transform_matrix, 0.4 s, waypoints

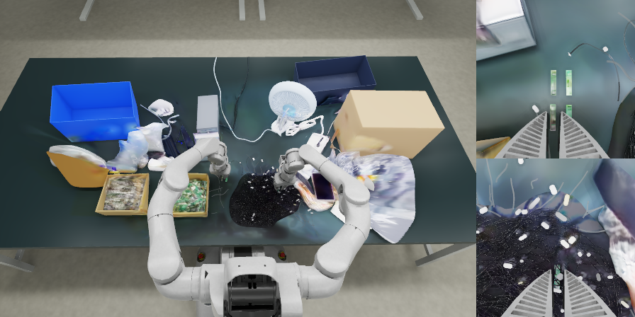R 539 -192 25, 8 7 -99, 9 -99 -6, 14. L 613 106 19, 16 -3 -99, -16 -99 0, 16. Camera -126 37 1401, 52 -1 -85, -1 -100 1
right matrix: 0.993 0.086 0.078 0.539 0.080 -0.995 0.067 -0.192 0.084 -0.060 -0.995 0.025; gripper: 0.014
left matrix: 0.973 -0.164 0.164 0.613 -0.162 -0.986 -0.029 0.106 0.166 0.002 -0.986 0.019; gripper: 0.016

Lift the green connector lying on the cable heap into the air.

right matrix: 0.993 0.086 0.080 0.540 0.080 -0.994 0.068 -0.192 0.085 -0.061 -0.994 0.023; gripper: 0.015
left matrix: 0.973 -0.164 0.164 0.613 -0.161 -0.987 -0.029 0.106 0.167 0.002 -0.986 0.019; gripper: 0.018
